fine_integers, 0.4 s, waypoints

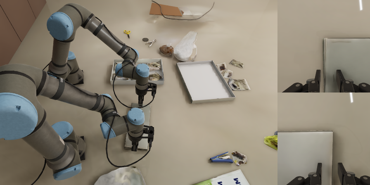R 357 -372 43, 0 0 -100, -32 -95 0, 32. L 458 -79 40, 0 0 -100, -32 -95 0, 32. Camera 280 -787 977, 15 64 -75, 98 -22 0
35706,-37176,4281,30989,-5062,-3,3227,45758,-7947,3953,-30978,5137,21,3156

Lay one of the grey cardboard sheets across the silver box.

35636,-37190,3335,30990,-5056,-9,3184,45852,-7933,3172,-30972,5168,5,3206
